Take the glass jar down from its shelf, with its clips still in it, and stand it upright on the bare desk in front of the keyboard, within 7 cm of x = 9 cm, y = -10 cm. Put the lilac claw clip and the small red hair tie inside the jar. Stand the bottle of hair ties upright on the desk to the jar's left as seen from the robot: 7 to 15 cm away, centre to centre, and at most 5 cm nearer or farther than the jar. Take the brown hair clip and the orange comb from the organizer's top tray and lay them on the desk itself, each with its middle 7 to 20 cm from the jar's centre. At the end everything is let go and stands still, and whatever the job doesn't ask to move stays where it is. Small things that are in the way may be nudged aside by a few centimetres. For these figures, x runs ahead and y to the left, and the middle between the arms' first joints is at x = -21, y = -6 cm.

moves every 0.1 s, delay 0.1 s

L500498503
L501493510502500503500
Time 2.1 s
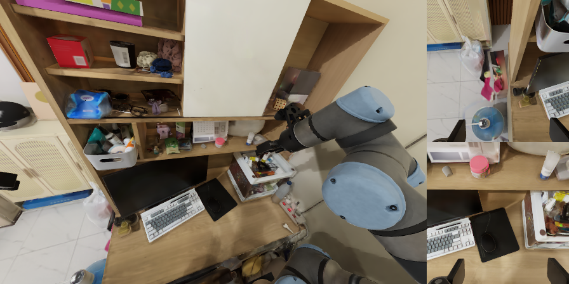C538 R564582349484587547596501530087 L389586295485588545596502529088

L504485521504500507500
L508474534508499510500
L515462547513499513500
L524451558518499514500
L536440566523500514500
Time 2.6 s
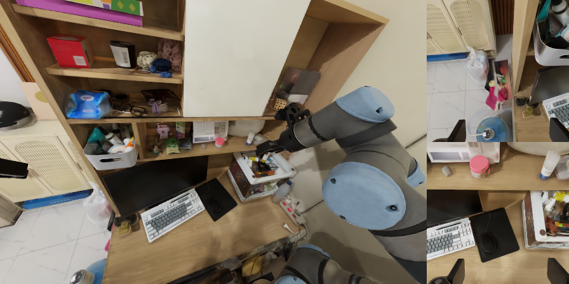C538 R564582349484587547596501530087 L391579304477583551595508530088

L548432569527500513500
L559427567531501510500
L566426560533502506500
L568429550532502503500
L563439538528503500500
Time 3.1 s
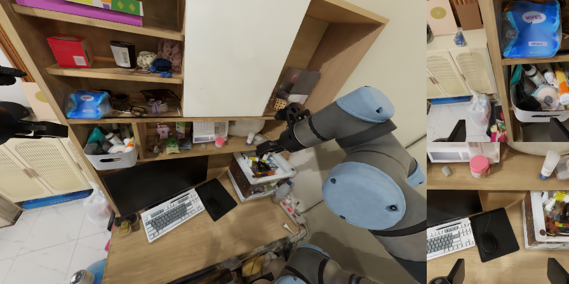C538 R564582349484587547596501530087 L407558323469561573594509532088

L550454526521503499500
L534470516514502499500
L520482509508501499500
L510490504505501499500
L505495502
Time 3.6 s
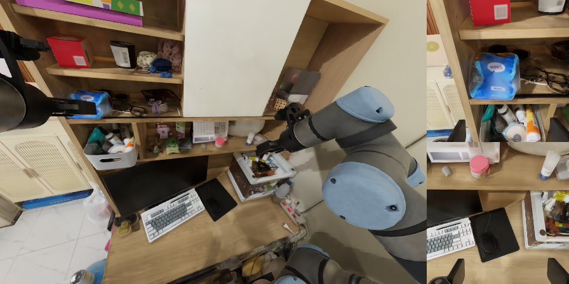C538 R564582349484587547596501530087 L419548329471548583595503531088

L502497501
L501499501
hold
hold
hold
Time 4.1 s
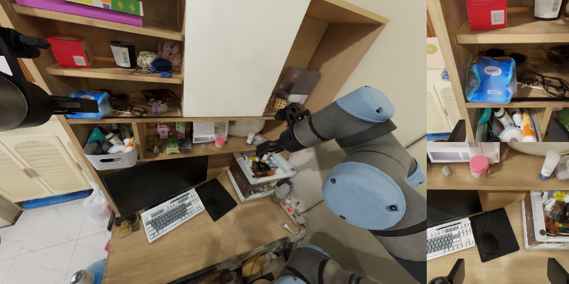C538 R564582349484587547596501530087 L420547330472546584595502531088

hold
L499497504
L499488516503500502500
L498475534507502504500
L499461555513503505500
L500450575518504506500
L504444590522505507500
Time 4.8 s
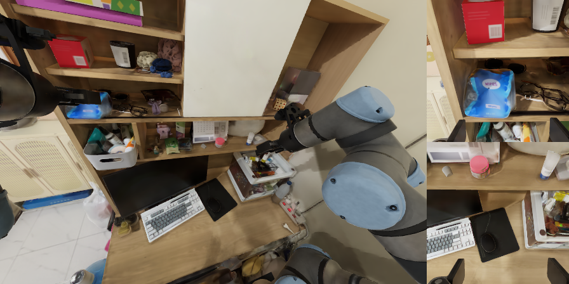C538 R564582349484587547596501530087 L419542337472541587595502530088

L510443600525506507500
L516447603526507506500
L522455599526507505500
L526464589524507504500
L526474574521506503500
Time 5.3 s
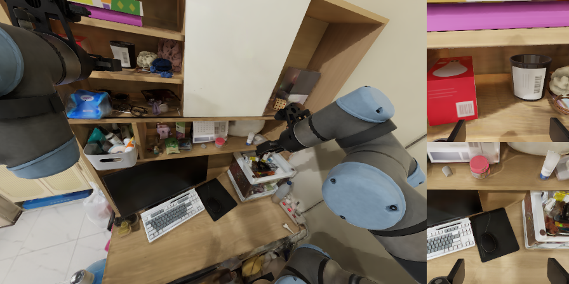C538 R564582349484587547596501530087 L422526365476517596597502524088

L522483555516504502500
L516490536511503502500
L510495521506502501500
L506498511503501501500
L503499505
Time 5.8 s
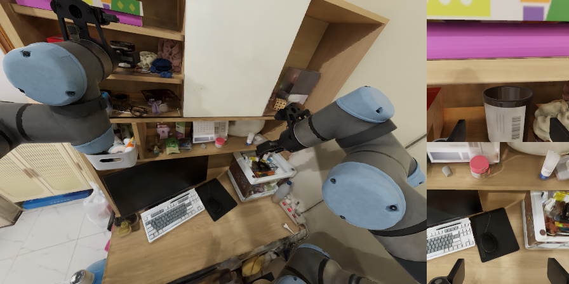C538 R564582349484587547596501530087 L428520381480501598598500520088

L502499503
L501499501
L501500501
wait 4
L499500505
L497500511
L496500517
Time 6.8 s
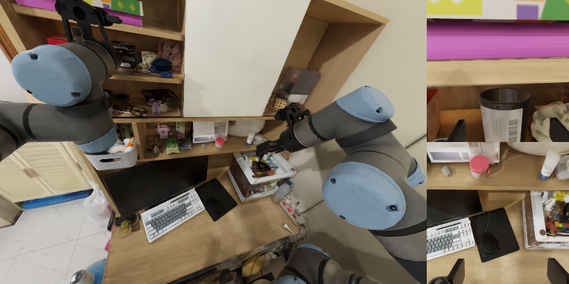C538 R564582349484587547596501530087 L429520382480500598598500520088

L495500520
L495500522
L495500521
L497500516
L497500515
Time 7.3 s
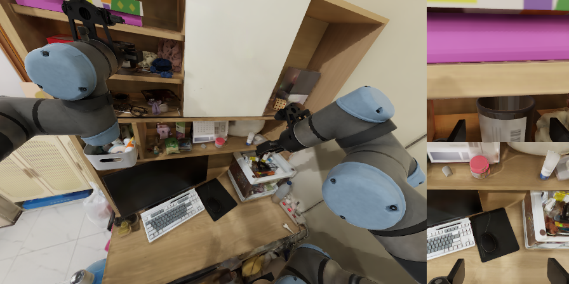C538 R564582349484587547596501530087 L427520388480500598598500520088

L497500514
L497500514
L497501514
L497501513
L497501512
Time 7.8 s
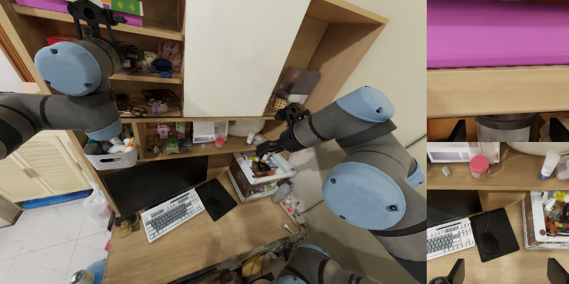C538 R564582349484587547596501530087 L427520393480500598598500520088

L497501511
L498500510
L498500509
L498500508
L498500507
